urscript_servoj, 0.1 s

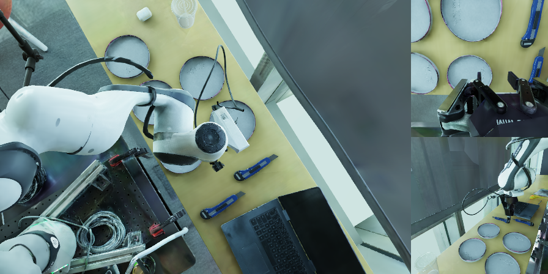R joints 47 42 -43 -121 50 142 145, 549 16 140, -2 1 -100, 7 -100 -1, 60. Camera 500 -61 1185, 7 12 -99, 87 -49 0
servoj([0.8272, 0.7367, -0.7574, -2.1151, 0.8668, 2.4835, 2.5283])
rq_move(81)

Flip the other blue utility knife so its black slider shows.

servoj([0.8444, 0.7212, -0.7660, -2.1418, 0.8717, 2.5093, 2.5198])
rq_move(82)
